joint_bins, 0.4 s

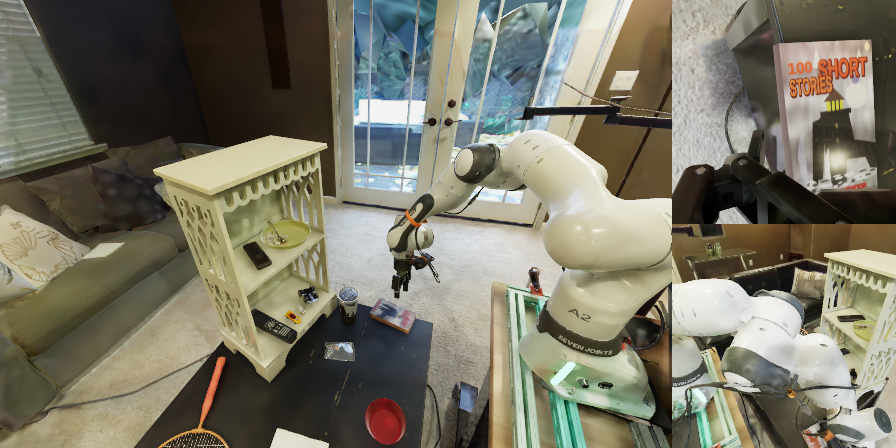R joints -57 74 16 -88 -12 141 -30, 412 -316 93, -13 35 -93, 18 93 33, 84. Camera 255 544 967, 40 -76 -52, -89 -44 -4

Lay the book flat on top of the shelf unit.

105 152 145 146 136 121 92 255
